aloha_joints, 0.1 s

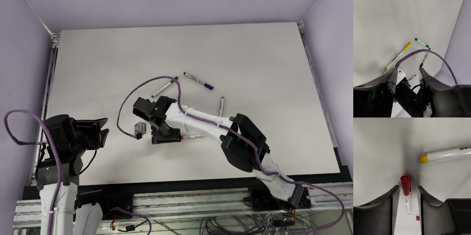R joints 57 137 113 -68 -2 -36, 244 44 18, -4 -1 -100, 100 5 -4, 26. L joints 8 45 37 -39 8 -81, 248 277 165, 69 -5 -72, 71 -6 70, 36. Camera -9 60 884, 36 -2 -93, -5 -100 1
[0.133, 0.781, 0.650, -0.681, 0.138, -1.409, 0.43, 0.998, 2.396, 1.974, -1.181, -0.027, -0.624, 0.31]

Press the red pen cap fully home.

[0.133, 0.781, 0.650, -0.681, 0.138, -1.409, 0.42, 1.000, 2.409, 1.982, -1.165, -0.004, -0.613, 0.31]
